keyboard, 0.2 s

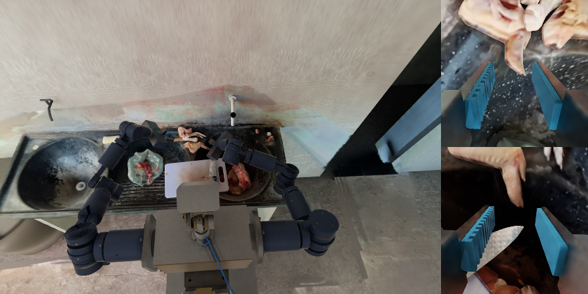R -49 1193 752, -39 81 43, 54 -18 82, 34. L -287 1176 805, 51 79 34, 52 3 -85, 32. Camera 1234, 0 85 53, 100 0 0

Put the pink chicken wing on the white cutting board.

R> a3 f6 w1 e1 x8 L> d4 f4 w2
